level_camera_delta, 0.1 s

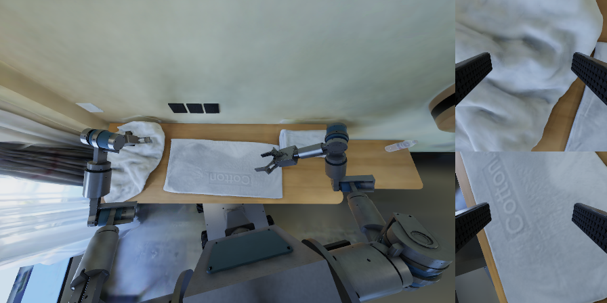R 170 718 153, -57 82 1, 44 30 84, 93. L -517 759 286, -12 95 29, 98 6 21, 93. Camera 874, 0 96 29, 100 0 0

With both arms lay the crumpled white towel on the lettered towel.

R501498503501500500500 L501502501501500500500
